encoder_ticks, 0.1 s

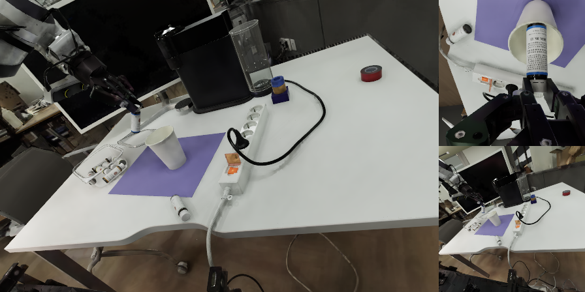R joints 9 16 2 -121 -33 122 114, 532 -2 208, -9 -49 -87, 98 9 -15, 21. Camera 48 -428 376, 75 39 -53, 20 -90 -38
2149,2231,2069,672,1677,3430,3347,21

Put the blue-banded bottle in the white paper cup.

2178,2244,2052,684,1634,3385,3481,0
